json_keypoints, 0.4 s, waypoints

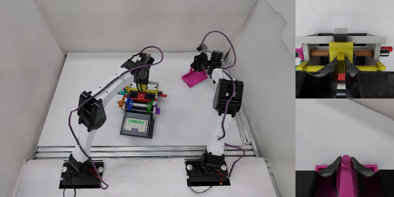R 609 -313 95, 78 48 -41, 52 -85 0, 16. L 431 6 153, 58 -8 -81, -15 -99 0, 12. Camera -170 -14 946, 53 -1 -85, -1 -100 0
{"right": {"points": [515.7, -370.4, 144.1, 599.7, -297.9, 95.1, 618.3, -328.1, 95.0]}, "left": {"points": [361.8, 16.4, 250.1, 429.0, -9.5, 152.9, 433.7, 22.1, 152.9]}}

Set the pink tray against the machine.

{"right": {"points": [515.9, -370.4, 144.0, 604.0, -304.6, 95.0, 614.4, -321.6, 95.0]}, "left": {"points": [368.7, 19.2, 219.3, 429.2, 2.2, 116.3, 432.9, 27.4, 117.4]}}
